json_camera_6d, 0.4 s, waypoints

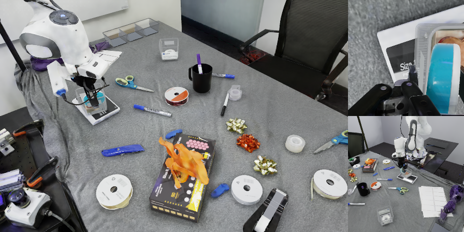R -302 -56 902, -3 60 80, -41 -74 54, 42. Camera 624, -6 -73 -68
{"arm": {"position": [-0.302, -0.056, 0.902], "rotation": [-0.912, 0.310, -0.267, -0.408, -0.739, 0.536], "gripper": 0.042}}

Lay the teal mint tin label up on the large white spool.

{"arm": {"position": [-0.299, -0.056, 0.903], "rotation": [-0.913, 0.312, -0.262, -0.407, -0.738, 0.538], "gripper": 0.042}}
